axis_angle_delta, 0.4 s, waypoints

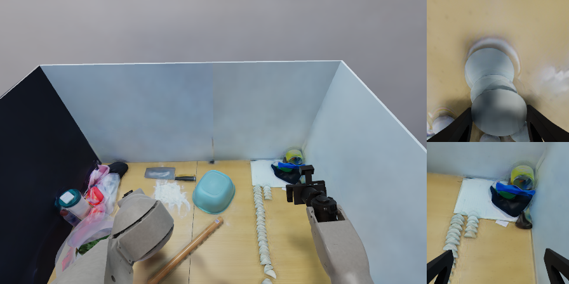R 594 -276 291, 78 -7 -62, 2 -99 15, 89. L 599 412 26, 17 15 -97, 64 -77 0, 51. Base. Camera 157 61 1009, 68 0 -73, 0 -100 0

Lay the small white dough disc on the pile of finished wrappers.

right position: 0.0 0.0 0.0; rotation: 0.36 0.64 0.68 0.1
left position: 0.7 0.6 0.3; rotation: 0.68 -0.70 0.24 0.3; gripper: 4.7
base: 0.0 0.0 0.0
